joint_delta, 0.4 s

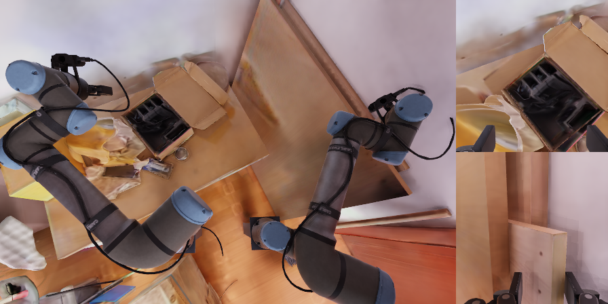R joints -115 -84 -90 -75 71 -51, 388 -652 1232, 19 -44 -88, 34 -81 48, 44. L joints -46 -88 -77 -85 73 41, 539 449 1294, 46 1 -89, 0 -100 -1, 87. Camera 70 -1 1995, 30 -3 -95, -4 -100 2

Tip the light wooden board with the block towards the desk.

R502501503495496502457
